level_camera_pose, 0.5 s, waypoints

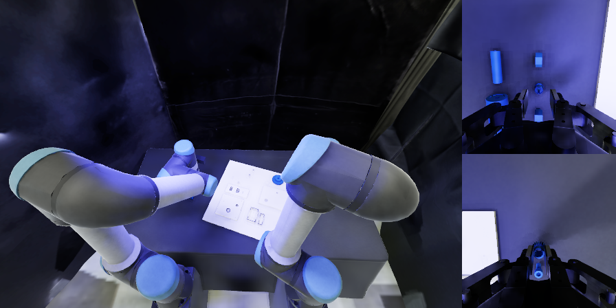R 376 881 549, 0 100 0, 94 0 -34, 14. L -205 880 552, 0 100 0, 94 0 -34, 30. Camera 932, -2 76 65, 100 2 0
R594720387500600500594500466014 L449720388500600500594500466030

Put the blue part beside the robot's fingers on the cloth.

R594724387500600500594500466003 L449725388
